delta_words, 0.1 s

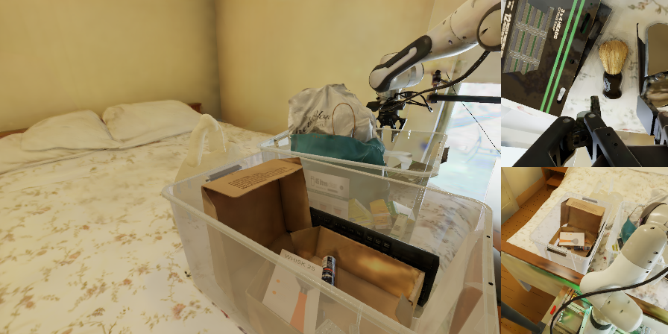R 602 334 1037, 14 99 -6, -73 14 67, 43. Camera 449, -1 41 91, 100 2 0

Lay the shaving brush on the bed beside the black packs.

R right 1 up 3 near 5 tipaway 0 close 1
